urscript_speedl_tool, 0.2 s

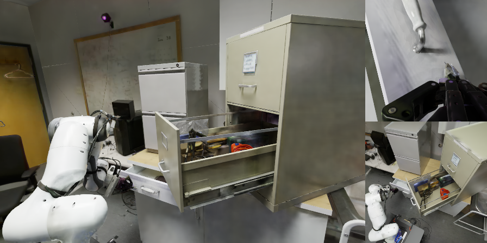R -337 703 1034, 78 55 31, -51 84 -20, 1. Camera 586, -1 24 97, 100 5 0

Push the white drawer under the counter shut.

speedl(in_tool([-0.068, -0.042, 0.074, -0.02, 0.00, 0.00]), a=5)
rq_move(255)
